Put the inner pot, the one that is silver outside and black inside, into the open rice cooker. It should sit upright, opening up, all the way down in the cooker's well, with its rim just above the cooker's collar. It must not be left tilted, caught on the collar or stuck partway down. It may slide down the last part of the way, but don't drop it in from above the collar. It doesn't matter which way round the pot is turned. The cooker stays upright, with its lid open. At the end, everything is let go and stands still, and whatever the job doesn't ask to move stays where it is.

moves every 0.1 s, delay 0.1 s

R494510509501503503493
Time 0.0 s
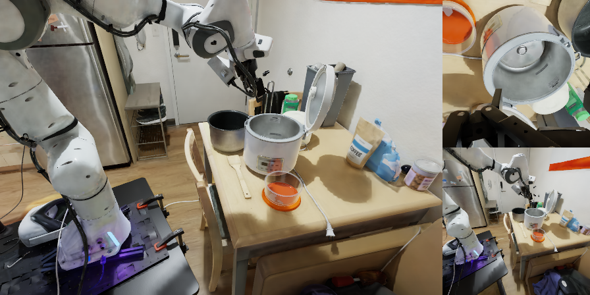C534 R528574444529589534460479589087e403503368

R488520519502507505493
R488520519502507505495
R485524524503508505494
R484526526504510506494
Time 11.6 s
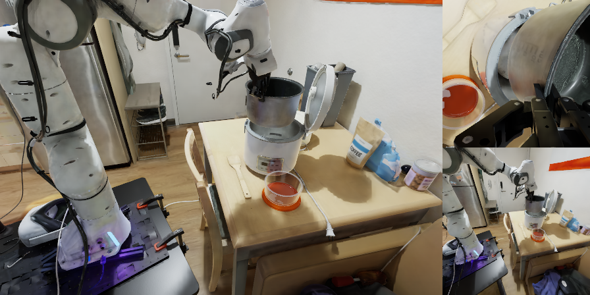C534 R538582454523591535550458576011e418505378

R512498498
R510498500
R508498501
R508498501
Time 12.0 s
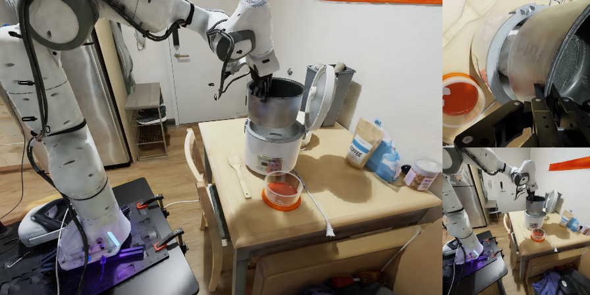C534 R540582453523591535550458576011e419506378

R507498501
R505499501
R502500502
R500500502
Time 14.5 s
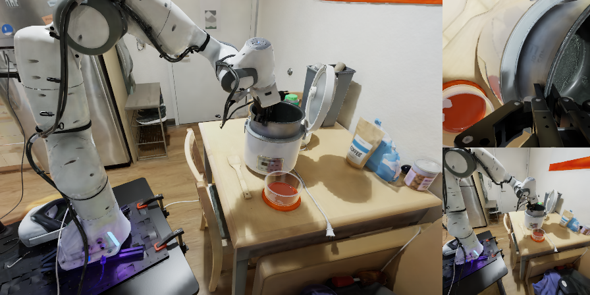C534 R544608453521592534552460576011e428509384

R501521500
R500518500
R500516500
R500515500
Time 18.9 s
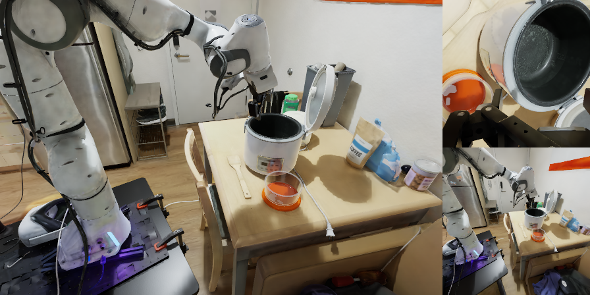C534 R539590445525589537549455575087e416505375

R496507495498501503500
R499504497
R500502499
hold
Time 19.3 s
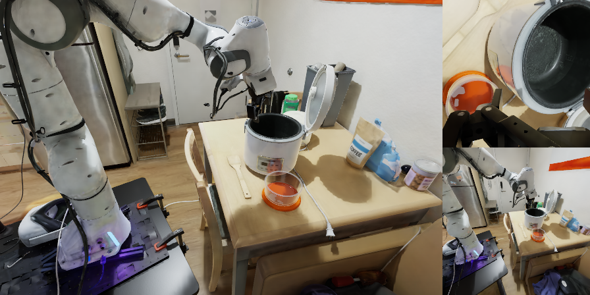C534 R537592443523591535551458575087e416505375

hold
hold
hold
hold
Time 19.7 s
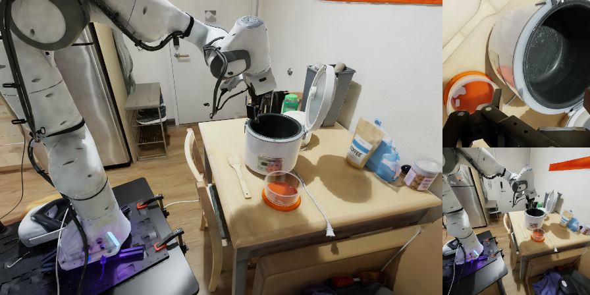C534 R537592443523591535551458575087e416505375

hold
hold
hold
hold
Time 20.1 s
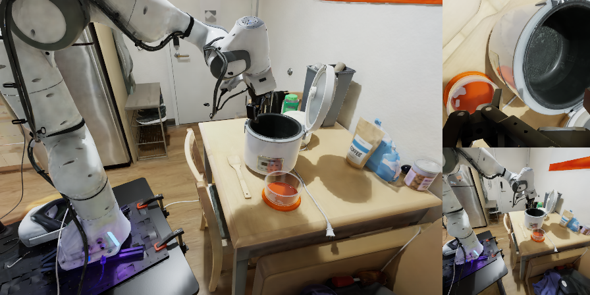C534 R537593444523591535551458576087e416505375

hold
hold
hold
hold
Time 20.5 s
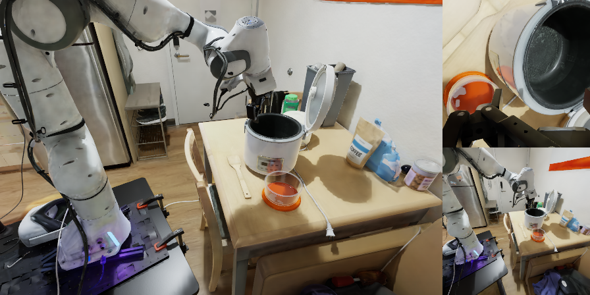C534 R537593444523591535551458576087e416505375

hold
hold
hold
hold
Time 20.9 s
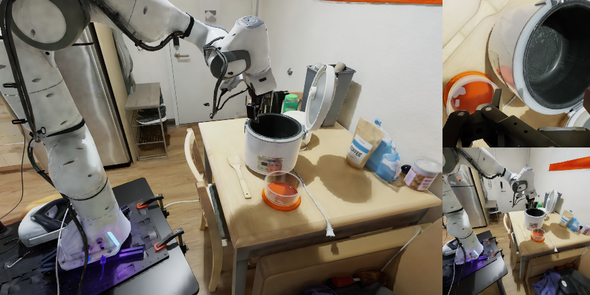C534 R537592444523591535551458575087e416505375

done
